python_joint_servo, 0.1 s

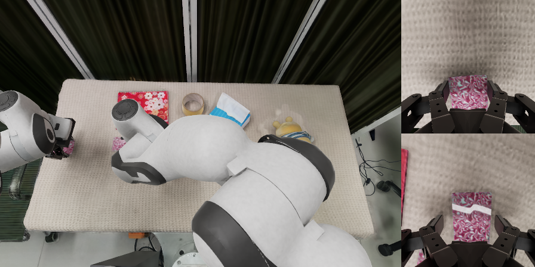R joints 33 39 10 -108 -12 145 79, 451 179 13, -1 -2 -100, -95 -31 1, 76. L joints 25 23 1 -135 -2 159 74, 454 471 29, 0 0 -100, -100 3 0, 55. Camera 168 10 878, 39 -3 -92, 3 -100 5
right.servo_j([0.579, 0.685, 0.181, -1.891, -0.217, 2.539, 1.378])
right.gripper.move(0.076)
left.servo_j([0.432, 0.400, 0.025, -2.364, -0.034, 2.766, 1.295])
left.gripper.move(0.055)

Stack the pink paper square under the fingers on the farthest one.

right.servo_j([0.583, 0.713, 0.176, -1.885, -0.221, 2.577, 1.383])
left.gripper.move(0.036)
